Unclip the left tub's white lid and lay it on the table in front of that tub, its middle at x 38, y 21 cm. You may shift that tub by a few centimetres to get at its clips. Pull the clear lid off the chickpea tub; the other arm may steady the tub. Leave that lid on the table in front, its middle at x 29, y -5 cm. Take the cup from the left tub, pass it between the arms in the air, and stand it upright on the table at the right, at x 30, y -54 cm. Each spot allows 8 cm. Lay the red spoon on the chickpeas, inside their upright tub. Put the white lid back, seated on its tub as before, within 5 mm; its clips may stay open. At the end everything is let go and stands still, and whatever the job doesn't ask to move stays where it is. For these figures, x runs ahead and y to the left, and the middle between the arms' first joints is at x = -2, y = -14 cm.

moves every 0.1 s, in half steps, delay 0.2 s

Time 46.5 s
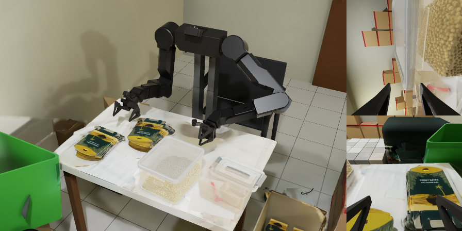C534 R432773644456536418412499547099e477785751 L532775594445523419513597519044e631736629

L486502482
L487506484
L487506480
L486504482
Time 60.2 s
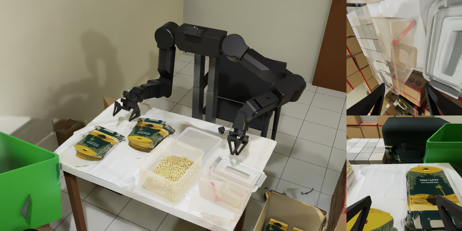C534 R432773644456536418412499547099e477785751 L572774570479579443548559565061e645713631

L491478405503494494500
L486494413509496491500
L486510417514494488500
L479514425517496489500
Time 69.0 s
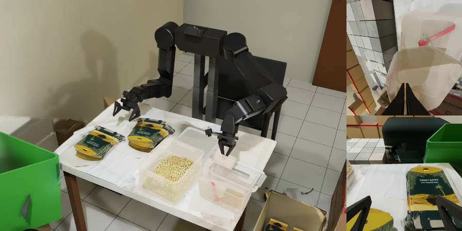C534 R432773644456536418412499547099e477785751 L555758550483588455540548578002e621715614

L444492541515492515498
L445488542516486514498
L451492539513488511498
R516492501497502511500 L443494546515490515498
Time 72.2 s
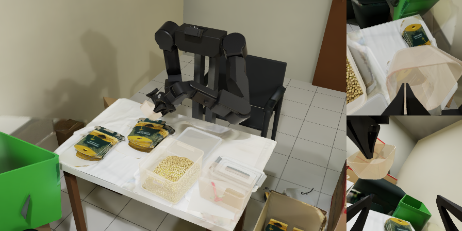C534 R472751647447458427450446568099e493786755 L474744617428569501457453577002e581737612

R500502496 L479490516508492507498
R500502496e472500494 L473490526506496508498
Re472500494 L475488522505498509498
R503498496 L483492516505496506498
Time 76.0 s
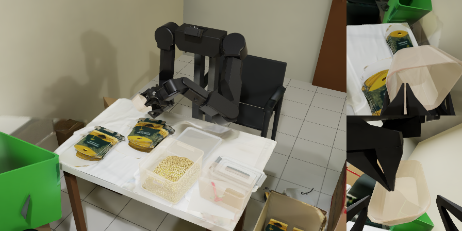C534 R463742631448457427450446568099e477785738 L465742625421561502456441568002e570744618

hold
R498500501502500499495
R500500500502500499495
R499498503499500498490
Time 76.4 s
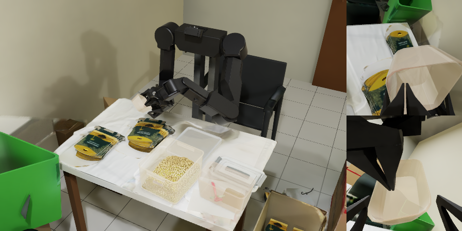C534 R463742631448458426450445567097e477785738 L465742625421561502456441568002e570744618

R499496503497500499490
R501496502500500500490
R501498502500500500490
R501498502498500501490
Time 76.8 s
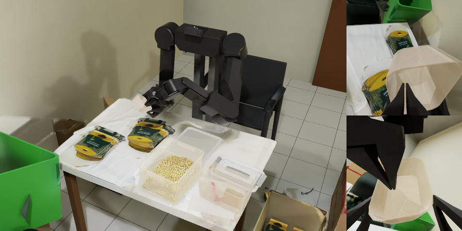C534 R463742631447458426450445567083e477785738 L465742625421561502456441568002e570744618

R501498502500500500490
R500500500500500500490
R501498502500500500490
R500500500500500500490
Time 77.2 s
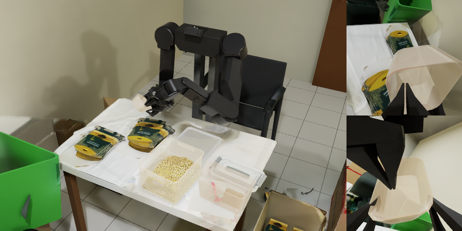C534 R463743631447458426450445567066e477785738 L465742625421561502456441568002e570744618

R501500502500500500490
R500500500500500500490
R500500500500500500490
R500500500500500500490
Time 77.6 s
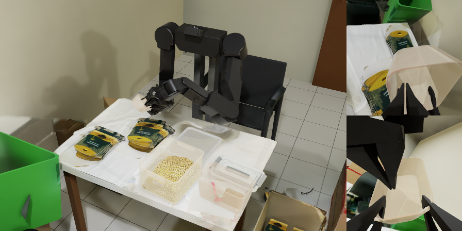C534 R463742631447458426450445567050e477785738 L465742625421561502456441568002e570744618

R502502499500500500490
R502502499500500500490
R504502498500500500495
R502502499500500500495
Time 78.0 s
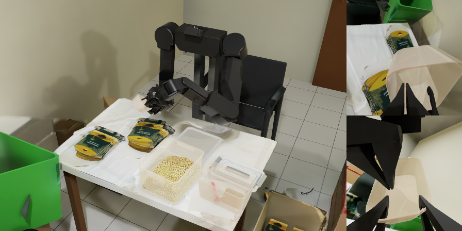C534 R463742631447458426450446567045e477785738 L465742625421561501456441568002e570744618

R502500499500500500495
R500500500500500500505
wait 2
L500500500500500500537
L500500500500500500537
L500500500502498499528
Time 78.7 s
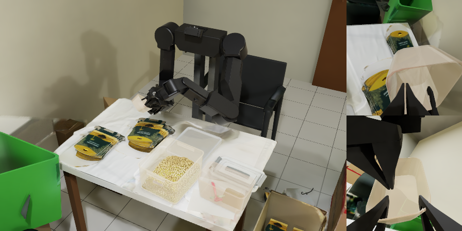C534 R463742631447458426450446567045e477785738 L465742625421561502456441568010e569744618

L500500500500500500508
hold
hold
hold
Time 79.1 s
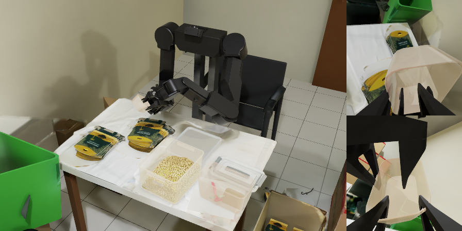C534 R463742631447458426450446567045e477785738 L465742625421561502456441568037e569744618

L526484493497494504500
L551468489492488511500
L568456487488488515500
L552482486493492508500
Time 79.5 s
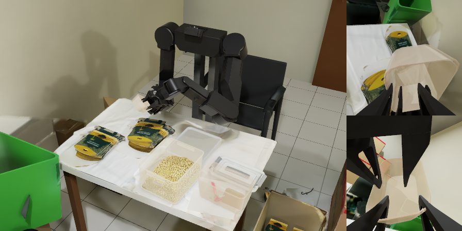C534 R463742631447458426450446567045e477785738 L467738625418558498457441568037e571745618

L547498473503484505500
L553506459511474503500
L547508464508478503500
R485518519503498492500 L544510459504480503500
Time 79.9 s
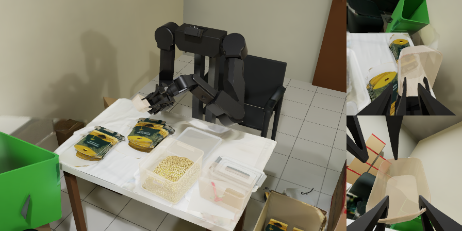C534 R463742631447458426450446567045e477785738 L477735621416554490452437561037e578747619

R470534541504498482500 L541514458506480503500
R460542557507500478500 L553522450510476502500
R471530547505500488500 L539518462506482499500
R471522544502500487500e480492549 L538514464507484501500e524520516
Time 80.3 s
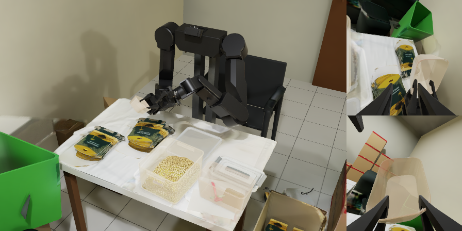C534 R459748636444466425443450565045e476785742 L485737614417552481446433551037e584751622

R464528548503498480500 L542512460508480503500e525524521
R459538560506498481500 L549522452511474503500
R472528546505500488500 L533516469507484501500
R473522543503500489500 L537512463507484501500
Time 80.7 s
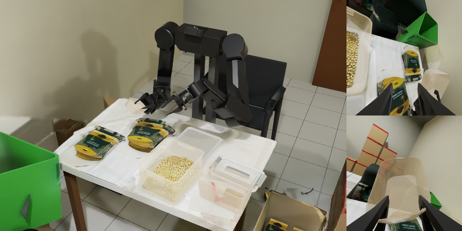C534 R453755644441476423436455563045e473784752 L491740607418552474442429540037e588755625

R466526547501498481500 L544514454507480501500
R456538562506500481500 L553524447510474502500
R470524545506500490500 L540522463508482498500
R474518541503500489500 L537520463508484498500
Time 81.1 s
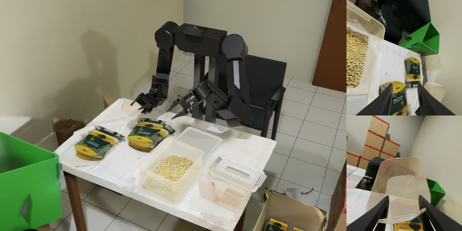C534 R446762652440485422430462561045e470781762 L498741600421550466440425529037e591758628

R468526546501498481500 L543520453509480500500
R458538563506500481500 L554526444512474501500
R471526547506500490500 L540526461511482499500
R474518541503500489500 L537522463509482500500
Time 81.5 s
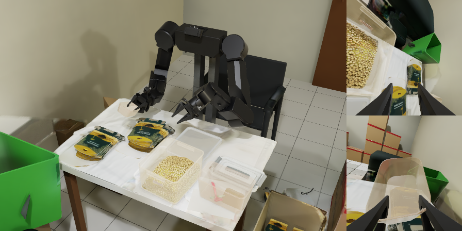C534 R441768660439495421426469559045e467777771 L505743593424551459439423517037e594760631

R469524544503498480500 L544520454509478500500
R459536560509498482500 L552526448513476500500
R471522544506498490500 L536522465509484500500
R473520539503498489500 L537520463509482500500e501512515
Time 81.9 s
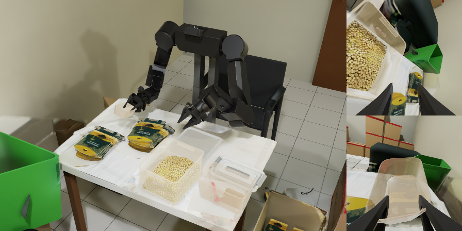C534 R435775668440505421422477558045e463772780 L511745586429553454439421504037e595762633

R470526543501498481500e492468545 L542526460512480501500
R457536561507500483500e487456557 L546526451513476502500
R470524545506500490500 L527522470510484502500
R471524540506498490500 L527522470510484502500
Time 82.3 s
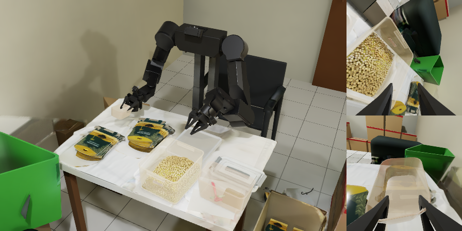C534 R429781676442514420419486557045e460766788 L520748578435554447440420492037e596764635

R467534545506498481500 L533522464513482502500
R456542562511500483500 L544526454515476503500
R465534545509500491500 L531522465510484502500e489508508
R468540542509500491500 L530520466510484502500
